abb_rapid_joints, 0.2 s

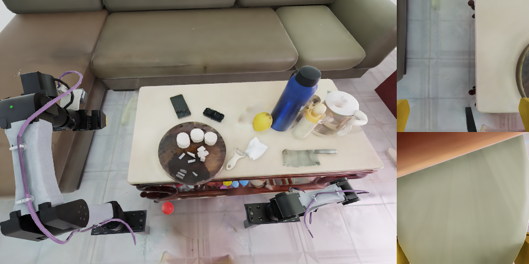R joints -80 188 65 50 -20 -58, 101 -561 77, 38 -21 -90, -33 -94 8, 78. L joints 14 78 99 -83 7 12, 280 357 763, 48 -1 -88, 0 -100 1, 93. Camera -107 -3 1290, 53 -3 -85, -6 -100 0
T_ROB_R: MoveAbsJ [-79.9,188.0,65.1,50.1,-19.9,-58.4], vmax, fine, tool0;
T_ROB_R: g_MoveTo 78.3;
T_ROB_L: MoveAbsJ [13.7,78.1,98.8,-82.9,7.0,11.7], vmax, fine, tool0;
T_ROB_L: g_MoveTo 93.0;

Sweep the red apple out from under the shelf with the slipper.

T_ROB_R: MoveAbsJ [-82.2,188.9,71.2,38.2,-24.4,-63.6], vmax, fine, tool0;
T_ROB_R: g_MoveTo 39.1;
